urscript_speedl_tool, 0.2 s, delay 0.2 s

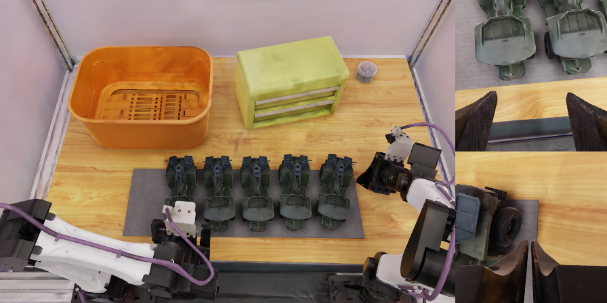R 352 926 463, -31 69 65, 92 40 1, 3. L -107 867 290, 9 51 86, 99 0 -11, 74. Camera 969, -1 86 51, 100 1 0

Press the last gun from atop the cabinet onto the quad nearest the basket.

speedl(in_tool([-0.002, 0.003, 0.000, 0.00, 0.02, 0.00]), a=5) # right
rq_move(248) # right
speedl(in_tool([0.000, 0.000, 0.000, 0.00, 0.00, 0.00]), a=5) # left
rq_move(30) # left
